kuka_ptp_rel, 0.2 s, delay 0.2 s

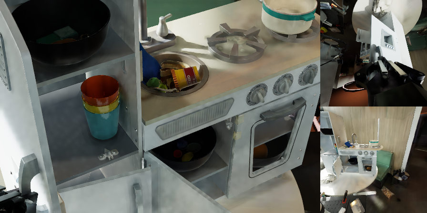R joints -63 -57 86 -76 3 81 84, 403 408 157, 43 -69 -58, 85 53 0, 17. Camera -43 503 670, 63 -43 -65, -57 -82 0

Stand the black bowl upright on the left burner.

PTP_REL {A1 5.80, A2 0.73, A3 -2.73, A4 -3.33, A5 -0.71, A6 1.88, A7 -3.23}
GRIP(40.0)
